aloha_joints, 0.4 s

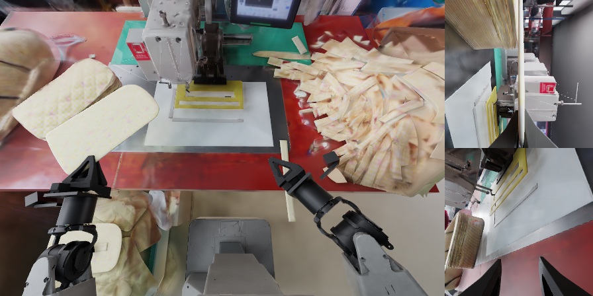R joints 35 -16 8 131 -74 -26 -15, 372 -89 104, 76 53 -37, -3 -53 -85, 35. L joints -44 4 19 -126 106 9 3, 362 377 141, 100 9 -4, 4 1 100, 3. Camera 261 54 516, 35 0 -94, 1 -100 0
[-0.769, 0.077, 0.339, -2.206, 1.858, 0.154, 0.056, 0.03, 0.616, -0.283, 0.146, 2.280, -1.289, -0.461, -0.256, 0.39]

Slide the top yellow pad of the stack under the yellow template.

[-0.756, 0.145, 0.309, -2.187, 1.883, 0.338, 0.037, 0.00, 0.595, -0.223, 0.146, 2.230, -1.416, -0.485, -0.247, 0.40]
